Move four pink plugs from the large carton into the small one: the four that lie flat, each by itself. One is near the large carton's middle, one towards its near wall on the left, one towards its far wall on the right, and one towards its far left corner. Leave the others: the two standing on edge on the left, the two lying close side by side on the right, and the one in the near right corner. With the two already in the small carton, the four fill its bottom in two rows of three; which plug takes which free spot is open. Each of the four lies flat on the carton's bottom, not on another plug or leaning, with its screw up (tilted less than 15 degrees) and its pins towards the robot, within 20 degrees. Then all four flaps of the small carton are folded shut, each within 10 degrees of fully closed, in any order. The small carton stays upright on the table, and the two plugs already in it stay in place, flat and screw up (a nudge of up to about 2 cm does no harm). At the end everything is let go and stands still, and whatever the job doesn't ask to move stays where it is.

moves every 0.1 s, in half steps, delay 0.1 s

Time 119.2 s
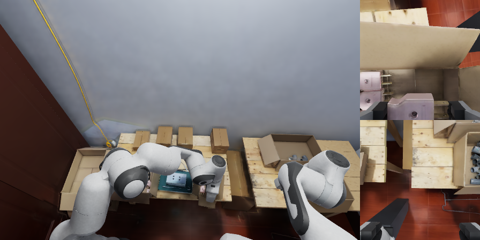C552 R625708318498600500600502499078e564632218 L543773339497599489481488403057e451657314

L535540501
L533536501
L533536501
L529536504
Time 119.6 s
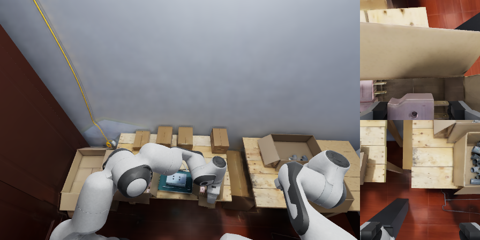C552 R625708318498600500600502499078e564632218 L545776338497599486481486403057e452660315

L527538506
L527540508
L525538508
L526534510
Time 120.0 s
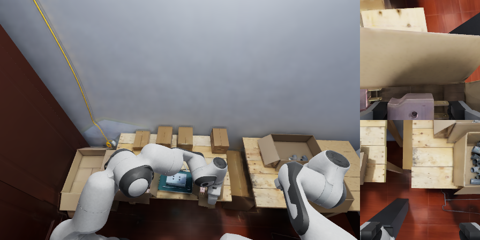C552 R625708318498600500600502499078e564632218 L546778337497599485481485403057e453661316

L524530511
L522528513
L522526513
L520526513
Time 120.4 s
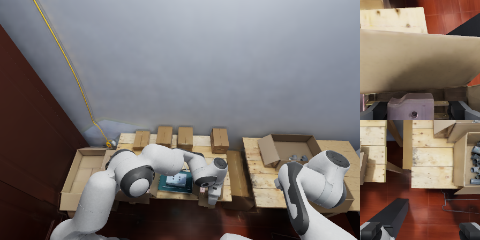C552 R625708318498600500600502499078e564632218 L547779336497599485481485403057e454662316

L520524511
L515520508
L509512507
L505502503
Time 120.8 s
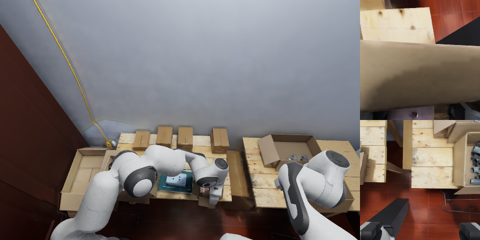C552 R625708318498600500600502499078e564632218 L549782337497599485481485403058e456665317

L500496502
L498494500
L496494499
L496494499
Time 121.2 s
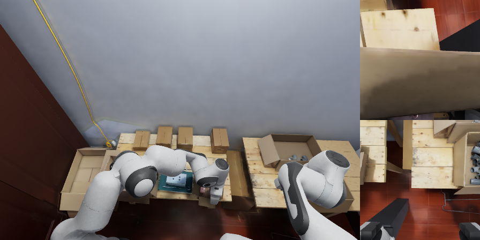C552 R625708318498600500600502499078e564632218 L550783338497599486481486403058e456666317

L496494499
L496494499
L496494499
L496496499
L496496499
L496496499
L496496499
L496496499
L495496497
L493498497
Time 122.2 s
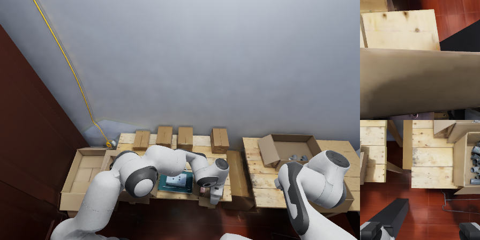C552 R625708318498600500600502499078e564632218 L550782338498599487481486403058e456666317

L495498497
L496500499
hold
hold
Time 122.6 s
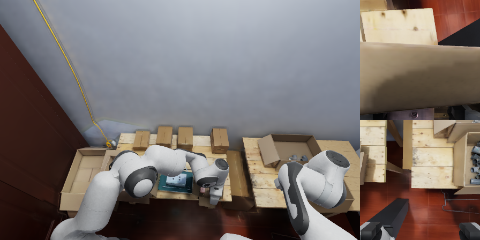C552 R625708318498600500600502499078e564632218 L549782338497599487481486403058e456665317

hold
L502500500498500500514
L502500500498500500506
hold
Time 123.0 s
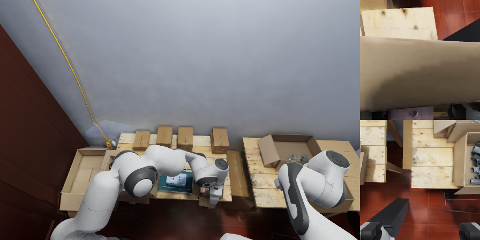C552 R625708318498600500600502499078e564632218 L549782338497599487481486403063e456665317

hold
hold
hold
hold
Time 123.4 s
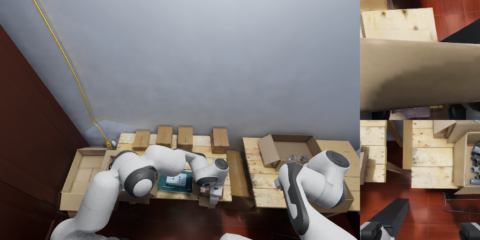C552 R625708318498600500600502499078e564632218 L549782338498599486481486403059e455665317

hold
L496482501
L490464501
L479448505500500500500
L467438509504500501500
L447442512508502501500
L435452514512502500500
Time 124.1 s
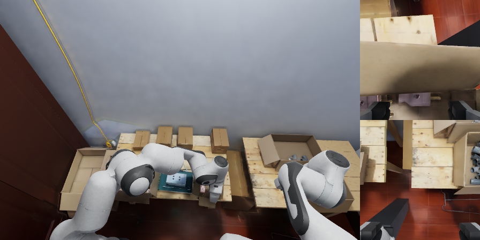C552 R625708318498600500600502499078e564632218 L548776340499599487482487402059e453662316

L433464512514502500500
L449476508510502499500
L456484506510502499500
L465488509512504496500
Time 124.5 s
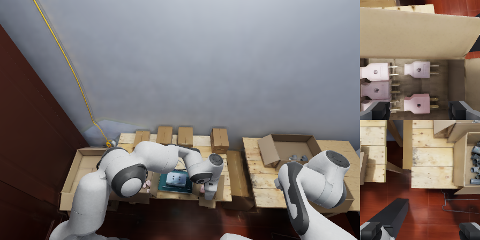C552 R625708318498600500600502499078e564632218 L540771342498600491483491402059e448655314

L469490511512504496500
L470490513512504496500
L471490512512502498500
L473490512512502498500
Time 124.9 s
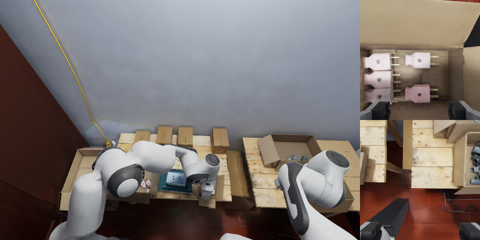C552 R625708318498600500600502499078e564632218 L537770342499600494482494402059e446652313

L473490512512502498500
L475490512510502499500
L479490511510502499500
L485492508508502499500
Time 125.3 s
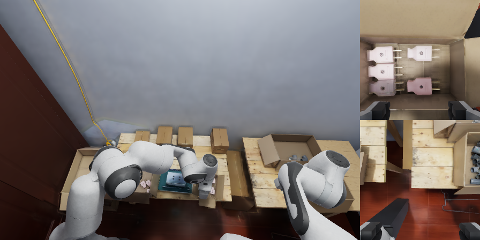C552 R625708318498600500600502499078e564632218 L534769343499600497482497402059e445650311

L491494507508502499500
L493496505506502499500
L495498507506502497500
L495498507506502497500
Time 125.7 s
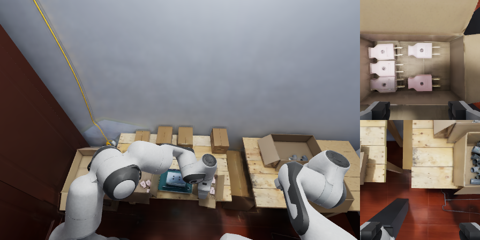C552 R625708318498600500600502499078e564632218 L533769344499600497482497402059e444649311

L495498505
L496496503
hold
hold
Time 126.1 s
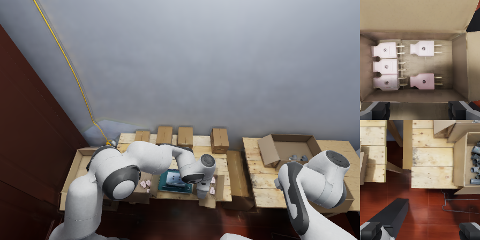C552 R625708318498600500600502499078e564632218 L532769345500600499481499402059e444648310

hold
hold
hold
hold
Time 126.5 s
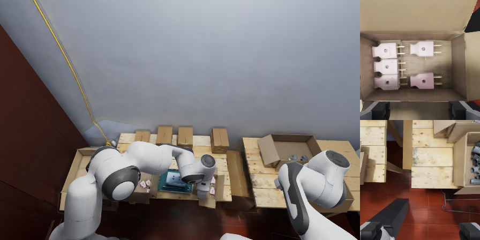C552 R625708318498600500600502499078e564632218 L532768344500600500481500402059e444648310

hold
hold
L511510494500498500487
L520518487500498500487
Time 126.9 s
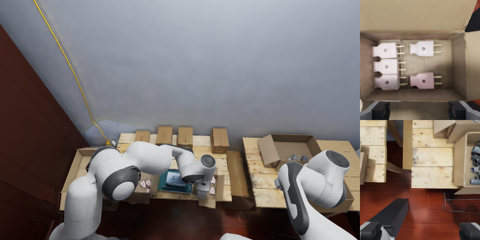C552 R625708318498600500600502499078e564632218 L532768344500600500481500402057e444648309

L530524481500498500475
L535530477498500500493
L541536478498500500476
L544540481498500498492
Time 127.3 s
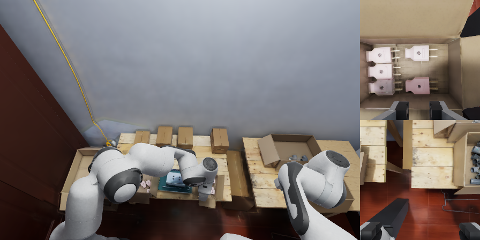C552 R625708318498600500600502499078e564632218 L534769341500600501480501402021e446648309

L545544487498498498479
L543546490
L534550497
L527552502
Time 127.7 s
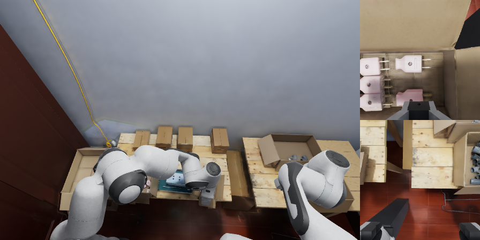C552 R625708318498600500600502499078e564632218 L538773337500600502480501402000e449651309

L521552507
L518552510
L518548510
L519546507
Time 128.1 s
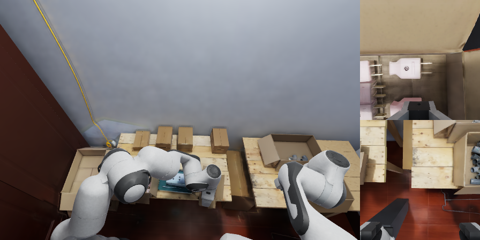C552 R625708318498600500600502499078e564632218 L539778337500600501480501402000e452654310

L519542505
L519540505
L519534505
L519528507
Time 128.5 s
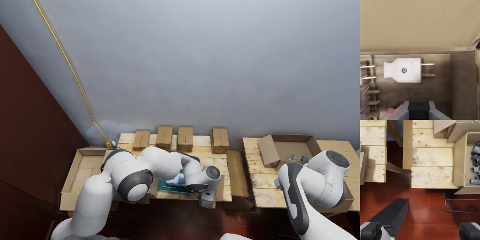C552 R625708318498600500600502499078e564632218 L539782337500600501480501402000e453656312

L517522508
L511518508
L505516509
L499516508
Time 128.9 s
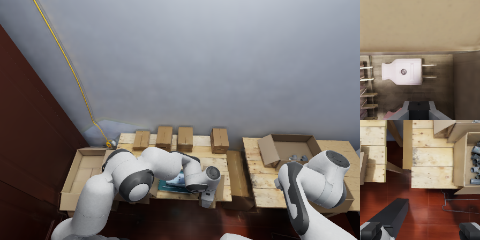C552 R625708318498600500600502499078e564632218 L539783337500600501480501402000e454657312

L495516509
L497514507
L497514507
L497514505
L497514505
L497514505
L497514505
L497514505
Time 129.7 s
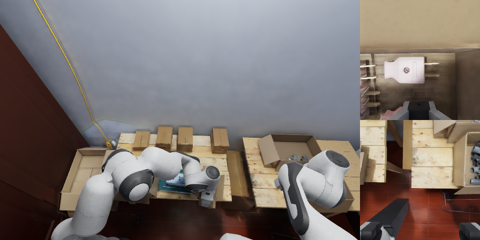C552 R625708318498600500600502499078e564632218 L539784338500600501480501402000e454657312

L498514502
L498514500
L500514500
L500514498
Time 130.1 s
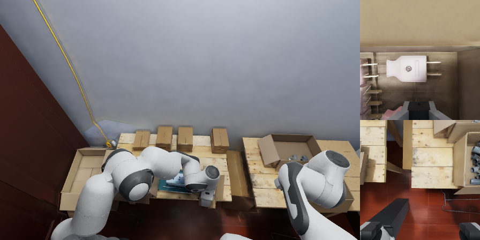C552 R625708318498600500600502499078e564632218 L539784339500600502481501402000e453657312

L506514497
L514514496
L519514495
L525514494
L525514494
L529514494
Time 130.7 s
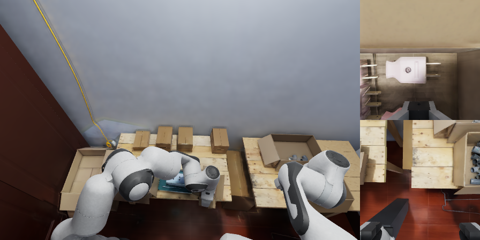C552 R625708318498600500600502499078e564632218 L539784338500600501481501402000e454658313

L532512495
L530512496
L526508496
L524502498
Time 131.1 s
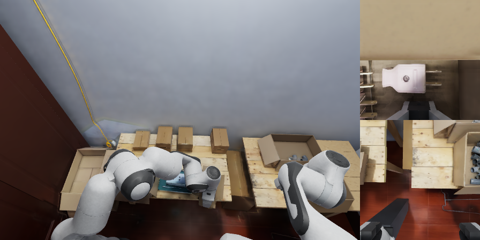C552 R625708318498600500600502499078e564632218 L541786338501600500481500402000e454659313

L522496499
L520492499
L518492499
L510494499
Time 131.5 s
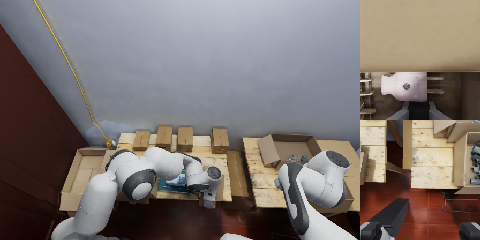C552 R625708318498600500600502499078e564632218 L543786338501600500481500402000e455661314

L504498499
hold
L496502499
L496502499
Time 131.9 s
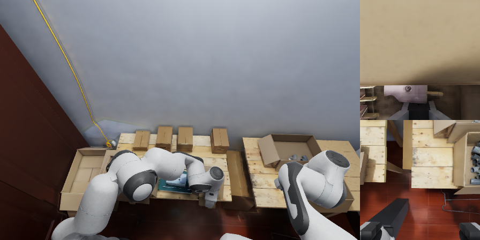C552 R625708318498600500600502499078e564632218 L544785338500600501481501402000e456661313

hold
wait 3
L490494501
L484490502
L482476503
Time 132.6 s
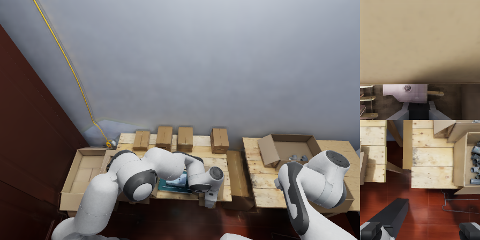C552 R625708318498600500600502499078e564632218 L544786338500600501481500402000e456661313

L480462499
L479442497
L477428495
L462420504
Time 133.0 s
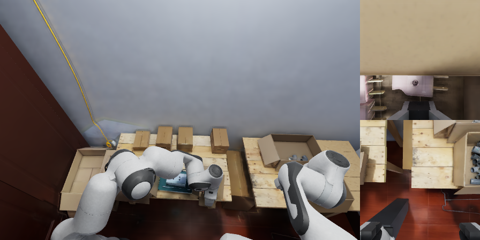C552 R625708318498600500600502499078e564632218 L543783340501600500483500402000e454660314

L449420512
L432424522
L423430527498502502500
L436450516
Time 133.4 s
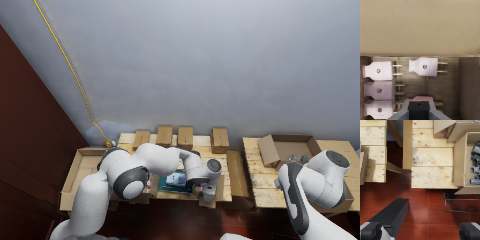C552 R625708318498600500600502499078e564632218 L539774344501600501483501401000e449654312

L453466499
L471480484
L484486476496506501500
L489488477496506501500
